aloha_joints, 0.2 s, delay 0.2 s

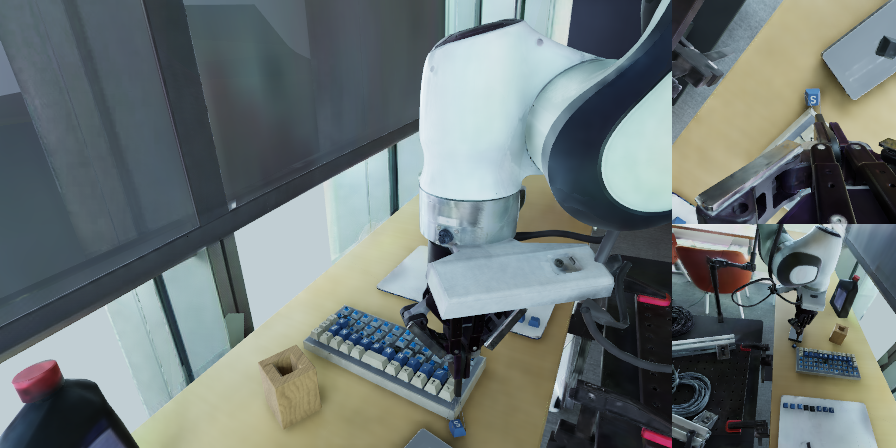R joints 23 23 1 -135 0 158 72, 467 205 104, 1 1 -100, 74 67 1, 8. Camera 352 557 450, 56 -72 -41, -81 -57 -9
[0.403, 0.398, 0.009, -2.351, -0.008, 2.760, 1.250, 0.09]

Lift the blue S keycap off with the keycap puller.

[0.389, 0.404, 0.003, -2.339, -0.004, 2.754, 1.228, 0.00]
